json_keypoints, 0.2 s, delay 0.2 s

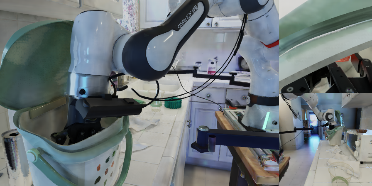R 613 493 91, 11 15 -98, 63 76 19, 35. Camera 435 889 374, 10 -96 -25, -99 -10 0
{"arm": {"points": [599.1, 475.5, 208.7, 595.2, 472.5, 85.6, 629.8, 514.4, 95.9]}}

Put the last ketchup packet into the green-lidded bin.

{"arm": {"points": [602.0, 482.0, 196.5, 611.1, 492.4, 76.8, 623.7, 507.4, 80.8]}}
